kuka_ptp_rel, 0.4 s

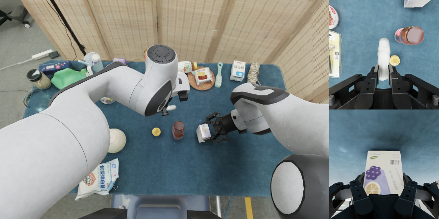R joints -14 23 1 -131 47 120 -15, 443 -222 61, -16 70 -70, -98 -19 3, 59. L joints -30 11 2 -120 0 130 5, 505 -22 198, 0 0 -100, -98 -20 0, 15. Camera 216 -37 864, 39 1 -92, 3 -100 0

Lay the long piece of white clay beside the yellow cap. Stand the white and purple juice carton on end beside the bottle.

R: PTP_REL {A1 0.06, A2 -0.03, A3 -0.06, A4 -0.05, A5 0.05, A6 0.03, A7 -0.64}
R: GRIP(18.8)
L: PTP_REL {A1 0.00, A2 -0.06, A3 -0.05, A4 -0.01, A5 0.02, A6 -0.04, A7 -0.06}
L: GRIP(0.2)
